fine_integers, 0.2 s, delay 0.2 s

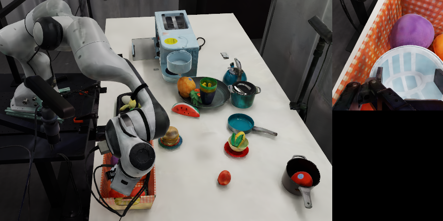R 362 -464 69, -22 54 -82, 93 37 -1, 77. Camera 458 -1207 962, 5 77 -64, 100 -7 0
36204,-46415,6850,-14541,-21418,-4554,7662

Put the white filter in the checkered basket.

36262,-46448,6309,-14545,-21440,-4572,8760
